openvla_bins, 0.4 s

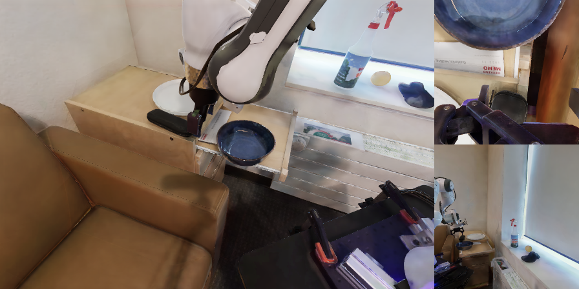R -40 -57 605, -9 57 82, -36 75 -56, 85. Camera 470, 6 -72 -70

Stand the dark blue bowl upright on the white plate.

165 150 108 139 128 111 255
